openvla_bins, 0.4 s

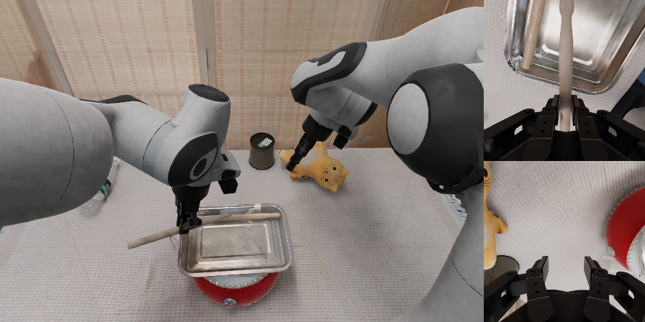R 146 1 923, -39 70 60, -42 44 -79, 45. L -130 139 727, -24 76 60, 36 64 -67, 15. Camera 834, -1 -72 -69

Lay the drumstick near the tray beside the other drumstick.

154 113 150 119 140 146 135 150 125 136 128 140 139 0
